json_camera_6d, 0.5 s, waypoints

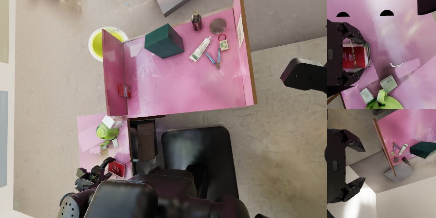R 408 -165 408, 28 -59 75, 8 -77 -64, 100. L -343 390 1035, 35 2 94, 24 -97 -7, 93. Camera 853, -35 -1 -94
{"right": {"position": [0.408, -0.165, 0.408], "rotation": [-0.957, -0.241, 0.163, 0.085, -0.767, -0.636], "gripper": 0.100}, "left": {"position": [-0.343, 0.390, 1.035], "rotation": [-0.905, -0.252, 0.342, 0.242, -0.968, -0.072], "gripper": 0.093}}

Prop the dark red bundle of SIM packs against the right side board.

{"right": {"position": [0.408, -0.164, 0.408], "rotation": [-0.956, -0.242, 0.163, 0.085, -0.767, -0.636], "gripper": 0.100}, "left": {"position": [-0.382, 0.384, 0.951], "rotation": [-0.906, -0.266, 0.330, 0.254, -0.964, -0.080], "gripper": 0.078}}
